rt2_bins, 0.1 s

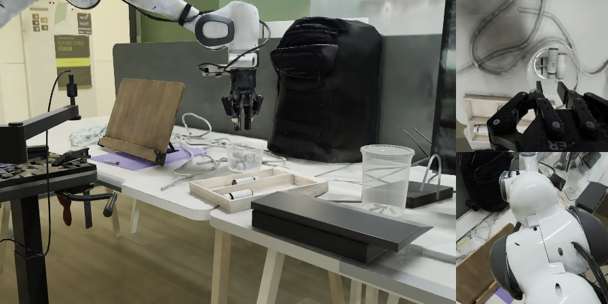R 553 -520 132, -2 0 -100, 99 -15 -2, 34. Camera -435 -1421 337, 70 68 -21, 70 -72 0

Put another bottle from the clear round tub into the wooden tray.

0 128 128 128 128 128 128 156
